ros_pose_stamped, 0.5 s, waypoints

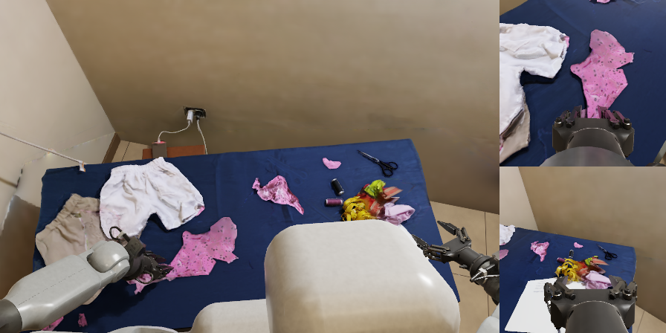R 294 -444 187, 75 33 -58, 37 -93 -4, 89. L 288 301 36, 19 -33 -92, -73 -67 9, 37. Camera -8 54 1264, 44 -2 -90, -7 -100 -1
right_pose: {position: {x: 0.2940, y: -0.4438, z: 0.1868}, orientation: {x: -0.874, y: -0.160, z: -0.447, w: 0.105}}
right_gripper: {position: 0.0894}
left_pose: {position: {x: 0.2880, y: 0.3005, z: 0.0362}, orientation: {x: 0.901, y: -0.387, z: 0.159, w: 0.117}}
left_gripper: {position: 0.0371}

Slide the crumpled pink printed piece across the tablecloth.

left_pose: {position: {x: 0.3142, y: 0.2484, z: 0.0662}, orientation: {x: 0.860, y: -0.465, z: 0.166, w: 0.130}}
left_gripper: {position: 0.0375}
